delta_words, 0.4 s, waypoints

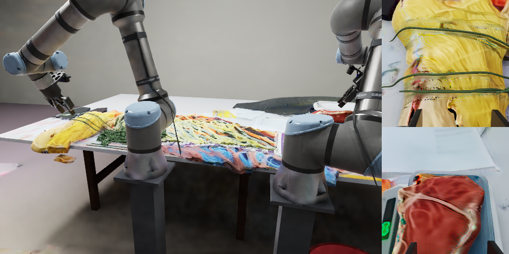R 728 275 1214, -48 83 27, 47 -1 88, 72. L -590 303 1178, 22 87 45, 89 1 -46, 72. Camera 425, 0 31 95, 100 0 0

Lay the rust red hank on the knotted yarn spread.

R right 0 tipaway 0 close 1 L left 61 down 32 near 72 ccw 10 open 1
